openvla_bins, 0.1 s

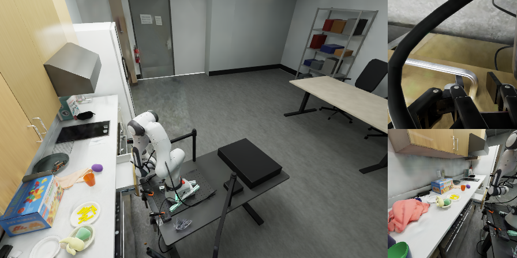R -486 402 1680, -27 67 69, 36 73 -58, 33. Camera 1377, 0 -82 -58

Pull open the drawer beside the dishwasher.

133 124 118 123 137 130 100
